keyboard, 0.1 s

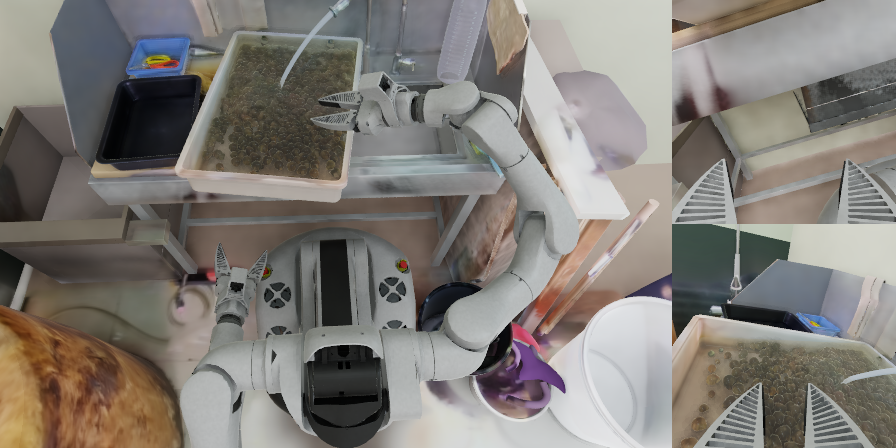R -35 728 690, -84 42 36, 31 -17 93, 44. L -267 1063 480, -5 36 93, 96 28 -6, 119. Camera 1710, 0 88 47, 100 0 0

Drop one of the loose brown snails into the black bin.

R> f3 s12 k2 q1 l4 x1
